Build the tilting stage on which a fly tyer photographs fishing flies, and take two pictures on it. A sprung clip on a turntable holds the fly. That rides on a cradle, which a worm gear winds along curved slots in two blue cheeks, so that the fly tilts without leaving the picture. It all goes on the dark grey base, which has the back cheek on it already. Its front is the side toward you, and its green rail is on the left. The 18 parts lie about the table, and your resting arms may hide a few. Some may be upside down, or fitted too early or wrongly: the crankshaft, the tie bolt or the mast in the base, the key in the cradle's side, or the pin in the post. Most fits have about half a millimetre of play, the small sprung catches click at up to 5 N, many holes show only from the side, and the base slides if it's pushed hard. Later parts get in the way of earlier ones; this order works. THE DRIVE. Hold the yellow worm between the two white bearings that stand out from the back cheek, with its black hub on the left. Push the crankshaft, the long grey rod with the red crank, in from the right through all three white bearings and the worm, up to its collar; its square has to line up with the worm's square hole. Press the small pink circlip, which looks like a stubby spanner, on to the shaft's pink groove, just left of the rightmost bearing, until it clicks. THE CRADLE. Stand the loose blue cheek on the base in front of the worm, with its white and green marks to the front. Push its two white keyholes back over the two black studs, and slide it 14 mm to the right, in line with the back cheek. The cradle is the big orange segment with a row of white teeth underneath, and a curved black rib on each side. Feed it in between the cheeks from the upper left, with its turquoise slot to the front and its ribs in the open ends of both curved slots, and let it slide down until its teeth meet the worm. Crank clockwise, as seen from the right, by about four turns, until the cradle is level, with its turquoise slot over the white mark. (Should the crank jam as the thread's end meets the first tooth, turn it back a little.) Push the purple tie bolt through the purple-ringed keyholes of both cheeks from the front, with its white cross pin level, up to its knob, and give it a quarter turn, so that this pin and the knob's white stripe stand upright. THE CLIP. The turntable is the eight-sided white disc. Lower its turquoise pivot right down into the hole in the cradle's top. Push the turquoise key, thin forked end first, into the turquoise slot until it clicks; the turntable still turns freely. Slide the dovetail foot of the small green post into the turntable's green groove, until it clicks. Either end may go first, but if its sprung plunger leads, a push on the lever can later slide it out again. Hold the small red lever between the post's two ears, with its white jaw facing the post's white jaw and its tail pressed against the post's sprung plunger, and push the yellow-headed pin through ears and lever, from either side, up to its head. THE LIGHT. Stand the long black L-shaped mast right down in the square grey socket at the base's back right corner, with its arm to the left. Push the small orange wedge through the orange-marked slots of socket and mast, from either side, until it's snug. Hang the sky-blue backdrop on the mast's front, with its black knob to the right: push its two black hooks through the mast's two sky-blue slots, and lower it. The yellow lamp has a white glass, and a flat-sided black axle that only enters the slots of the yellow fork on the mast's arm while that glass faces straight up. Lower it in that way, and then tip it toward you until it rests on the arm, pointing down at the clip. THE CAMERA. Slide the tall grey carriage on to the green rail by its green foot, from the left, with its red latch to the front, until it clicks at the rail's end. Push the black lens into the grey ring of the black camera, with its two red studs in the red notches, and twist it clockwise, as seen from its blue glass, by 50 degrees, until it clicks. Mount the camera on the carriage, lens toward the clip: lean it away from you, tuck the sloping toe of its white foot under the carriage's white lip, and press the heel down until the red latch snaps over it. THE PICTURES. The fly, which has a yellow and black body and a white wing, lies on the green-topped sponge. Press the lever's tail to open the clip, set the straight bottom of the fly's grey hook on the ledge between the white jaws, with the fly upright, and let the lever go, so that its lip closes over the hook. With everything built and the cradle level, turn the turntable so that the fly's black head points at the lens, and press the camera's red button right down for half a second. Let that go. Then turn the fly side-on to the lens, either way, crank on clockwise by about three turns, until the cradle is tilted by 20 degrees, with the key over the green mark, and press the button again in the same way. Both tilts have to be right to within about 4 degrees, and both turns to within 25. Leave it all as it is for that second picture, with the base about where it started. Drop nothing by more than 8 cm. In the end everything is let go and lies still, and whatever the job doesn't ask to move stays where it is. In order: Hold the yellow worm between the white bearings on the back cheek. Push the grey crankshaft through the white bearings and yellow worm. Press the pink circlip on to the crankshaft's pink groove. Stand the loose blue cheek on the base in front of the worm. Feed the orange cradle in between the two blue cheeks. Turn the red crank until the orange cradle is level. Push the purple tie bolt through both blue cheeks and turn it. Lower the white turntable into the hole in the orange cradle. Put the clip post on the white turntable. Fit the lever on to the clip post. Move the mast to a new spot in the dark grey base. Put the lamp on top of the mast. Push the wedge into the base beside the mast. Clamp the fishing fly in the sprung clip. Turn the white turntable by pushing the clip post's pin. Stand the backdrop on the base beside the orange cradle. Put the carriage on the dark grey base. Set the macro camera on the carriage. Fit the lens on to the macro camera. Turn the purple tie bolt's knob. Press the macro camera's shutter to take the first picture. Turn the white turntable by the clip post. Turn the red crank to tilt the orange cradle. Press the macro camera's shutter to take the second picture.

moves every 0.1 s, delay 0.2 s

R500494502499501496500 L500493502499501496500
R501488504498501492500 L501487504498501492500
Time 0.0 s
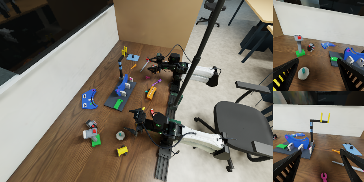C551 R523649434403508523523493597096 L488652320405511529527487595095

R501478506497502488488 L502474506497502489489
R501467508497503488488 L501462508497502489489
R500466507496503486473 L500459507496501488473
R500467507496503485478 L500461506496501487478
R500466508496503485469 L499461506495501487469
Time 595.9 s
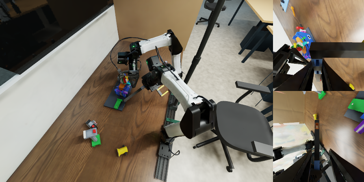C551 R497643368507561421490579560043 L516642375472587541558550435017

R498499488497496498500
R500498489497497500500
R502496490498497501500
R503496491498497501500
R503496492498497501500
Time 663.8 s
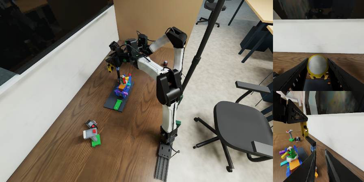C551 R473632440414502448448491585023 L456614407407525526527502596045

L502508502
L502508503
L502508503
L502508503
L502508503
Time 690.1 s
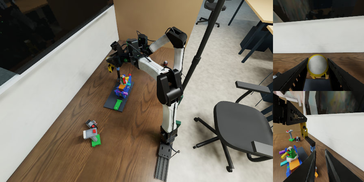C551 R473632440414502448448491585023 L457614407406524524527508596045

L499497504
L500497504
L500497503
L501497503
L502498502
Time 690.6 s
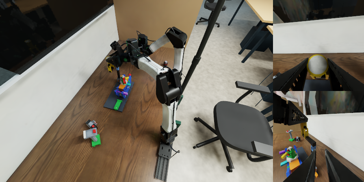C551 R473632440414502448448491585023 L456614408406523523526510596045

L501498502
L501498502
L501498502
L501498502
L501498502
L501498501
L501498501
L501498501
L501498501
L501498501
L501498501
L501498501
L501498502
L501498502
L501498502
L501498503
L501499503
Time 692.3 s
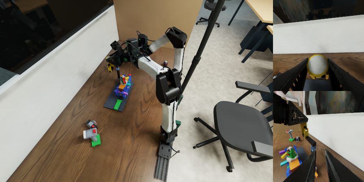C551 R473632440414502448448491585023 L456614408406524523526510596045

L501499502
L500498501
L499490498
L500487497
L500488497
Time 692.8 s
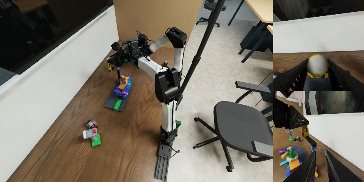C551 R473632440414502448448491585023 L457617410406525523527511596045

L500488498
L500488498
L500489498
L500489498
L500490498
L500490498
L500491498
L500491498
L500493498
L500494498
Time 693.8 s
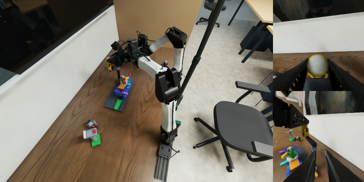C551 R473632440414502448448491585023 L457616410406525523527511596045

L500495498
hold
L500503499
L499505500
L499505500
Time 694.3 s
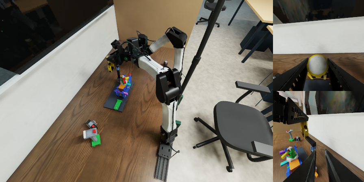C551 R473632440414502448448491585023 L457613409406523524527509596045

L500505500
L500505500
L500505500
L499505500
L499505500
L499502499
L499500499500499499490
L498498498
L498495498502499499490
L498493498504500499490
L497492497505500498490
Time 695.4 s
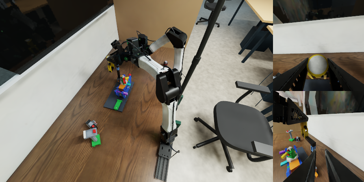C551 R473632440414502448448491585023 L457613409406524524527509596045

L497491496505500497490
L496488495506499497490
L496488495506499498490
L495490495505499499490
L496493495504499500490
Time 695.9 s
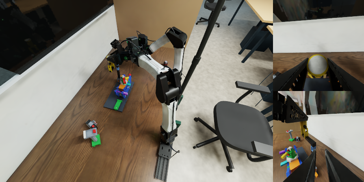C551 R473632440414502448448491585023 L457612409407526525528506596045

L496493495503499500490
L496494495503499500490
L496495495503499500490
L497496496
L499497497
L500498498
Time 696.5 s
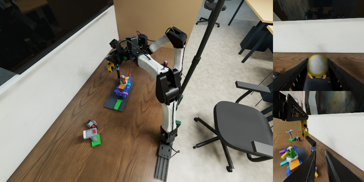C551 R473632440414502448448491585023 L456612409407526525527504596045

L500499498
L500501498
L500502498
L500504498
L500506498
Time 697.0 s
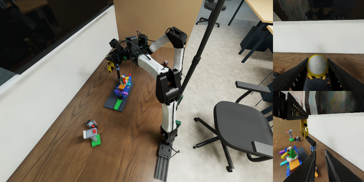C551 R473632440414502448448491585023 L456611409407526526527503596045

L500507498
L500507497
L500507497
L500507497
L500507497
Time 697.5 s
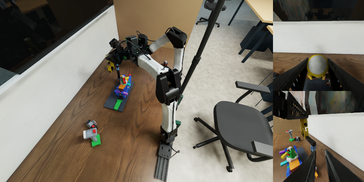C551 R473632440414502448448491585023 L456611409407525526527502596045

L500505498
L499503499
hold
hold
hold
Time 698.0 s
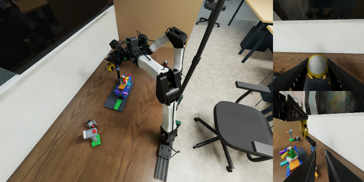C551 R473632440414502448448491585023 L456612408407526525527503596045

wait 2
L500501500498500500490
L500501500496501501490
L500502500495501501490
L500503500495501501490
L500503500496501501490
L500503500496501501490
L500502500497500501490
L500502500
L500502500
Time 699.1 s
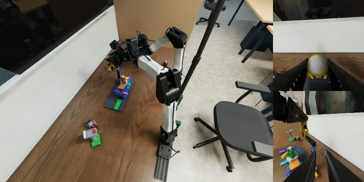C551 R473632440414502448448491585023 L456613408407526525528506596045

L500503500
L500503500
L500503500
L501504500497500501490
L501504500497501501490
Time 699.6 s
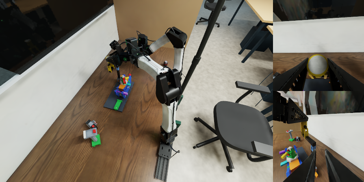C551 R473632440414502448448491585023 L456613408407526525528506596045

L501503499496501501490
L501502499496501501490
L501500500499500501490
L501499500501499500490
L501500500503499499490
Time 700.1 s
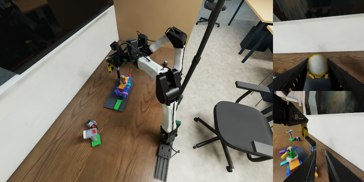C551 R473632440414502448448491585023 L456615408407526525528509595045

L501500500505498499490
L501501500502499499490
L501501500499500500490
L501502500496501501490
L501502500495501501490
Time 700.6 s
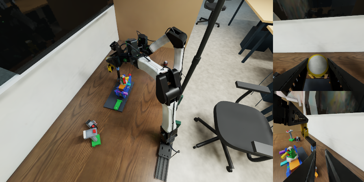C551 R473632440414502448448491585023 L456615408407526525528506596045

L501502500497500501490
L501501500500500500490
L501502500503499499490
L501502500505498499490
L501501500503499499490
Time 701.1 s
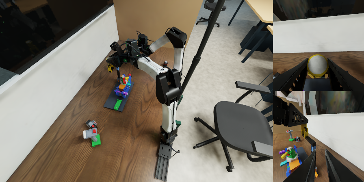C551 R473632440414502448448491585023 L456616408407526525528508596045

L501501500500500500490
hold
hold
hold
hold
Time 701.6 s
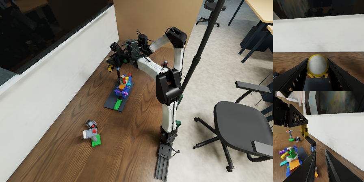C551 R473632440414502448448491585023 L456616408407526525528506596045

L501500500
L501501500
L500502499501499500490
L500503499
L500504499502499499490
L500503499503499499490
L500502499503499499490
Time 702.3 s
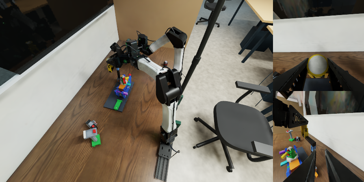C551 R473632440414502448448491585023 L456617408407526525528506596045

L500502499503499499490
L500502500503499500490
hold
hold
hold
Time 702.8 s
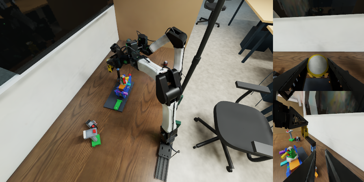C551 R473632440414502448448491585023 L456618408407525525527504596045

hold
hold
L502500500501500501490
L503499500501500503490
L504499500501500506490
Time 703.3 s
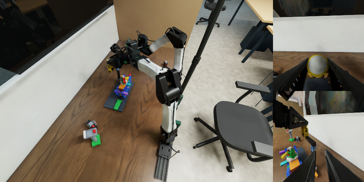C551 R473632440414502448448491585023 L456618408407525526527503596045

L505499500500500508490
L506500499499500510490
L507500498498500511490
L508500499498500512490
L508500499497499512490
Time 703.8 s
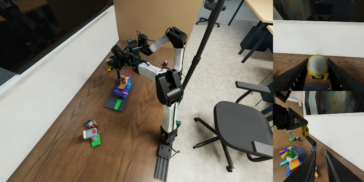C551 R473632440414502448448491585023 L456618407404512526526498596045

L508501499496499512490
L508501500496498512490
L506502500497498512490
L504502501498498512490
L503502502497498510490
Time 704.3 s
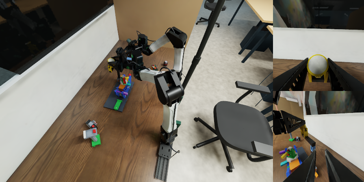C551 R473632440414502448448491585023 L460617406404494527527498596045

L503502502497498509490
L502502502496498506490
L501502503496498503490
L501502503496498502490
L500502503496498502490
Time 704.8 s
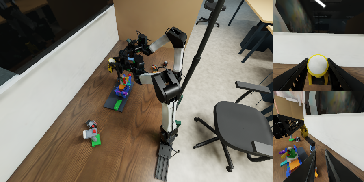C551 R473632440414502448448491585023 L460618406405484527527499596045

L500502503496498502490
L500502502497499501490
L500501502497499500490
L500501502
L500501502
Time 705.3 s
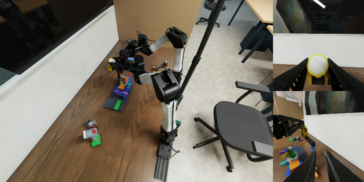C551 R473632440414502448448491585023 L461618406405483526527500596045

L499501502
L499501502
hold
hold
hold
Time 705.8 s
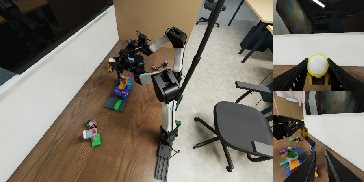C551 R473632440414502448448491585023 L461618406405484526526504597045

L503502499502500499509
L506505497502500498500
L509508497501500496500
L511511496501500493500
L513514495500500491500
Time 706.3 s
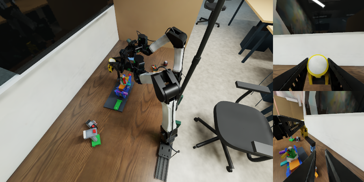C551 R473632440414502448448491585023 L461618406405484526525504597046

L514517495500501490500
L513520495500500490500
L513523495500500489500
L512525496500501489500
L510526497500501489500
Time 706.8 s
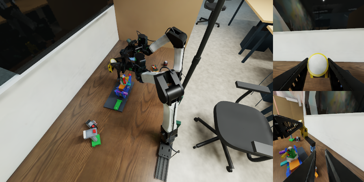C551 R473632440414502448448491585023 L463620406403494525525504597046

L506526498500502490500
L504526499500503490500
L502524500501503491500
L501522501502503492500
L501518502503503494500
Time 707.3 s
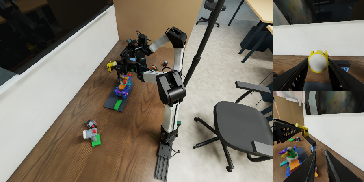C551 R473632440414502448448491585023 L465626405403505523524506597046

L500517503502503494500
L499517503502503493500
L498518503502503493500
L497518504502503494500
L496519504502503494500
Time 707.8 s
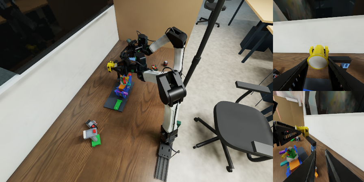C551 R473632440414502448448491585023 L465628405403509523523506597046

L495520504502503494500
L495519504502503494500
L495519504502503495500
L495518503502503495500
L495517503502504496500
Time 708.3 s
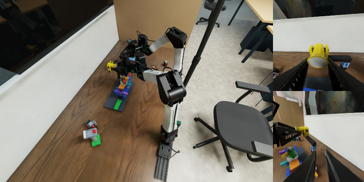C551 R473632440414502448448491585023 L465629405403511522523506597046

L496516503502504496500
L496517503502503496500
L496516503501503496500
L497515503500503496500
L498512502500503497500
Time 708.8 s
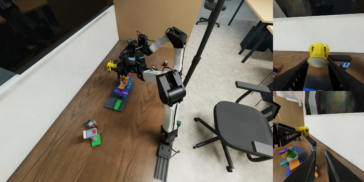C551 R473632440414502448448491585023 L465630405403512523523503597046

L499510502499503498500
L499508501
L500504501
L503498500
L504497499
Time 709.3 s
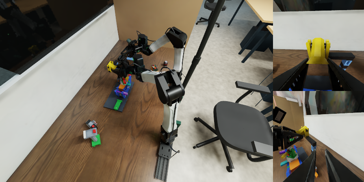C551 R473632440414502448448491585023 L463634406405516527527502596046

L504496499
L504496499
L503497498
L502497498
L502497498
L502497498
L501497498
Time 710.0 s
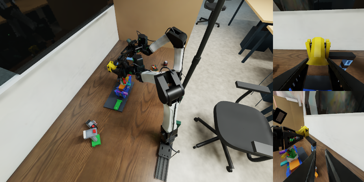C551 R473632440414502448448491585023 L463634406405516526527503596046

L501497499
L501497499
L500497499
L500497499
L500497499
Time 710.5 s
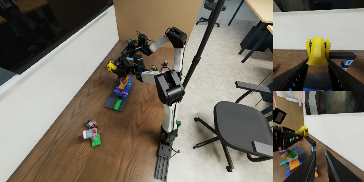C551 R473632440414502448448491585023 L463634405405515525526503596046

L500497499501500500514
L500497499501500500512
L500496500501500500506
L500495500
L500495500
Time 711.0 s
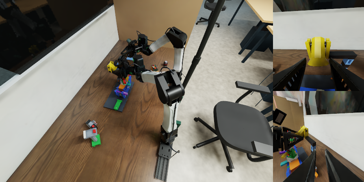C551 R473632440414502448448491585023 L463635405405516525526504596057

L500494500
L504494499
L508494498
L513494497
L516496496
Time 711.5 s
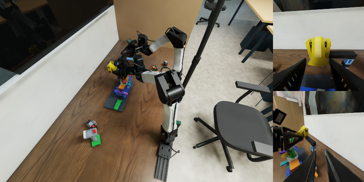C551 R473632440414502448448491585023 L464634405404515525526504596057

L519497495
L519497494
L518496494
L515497494
L509499495
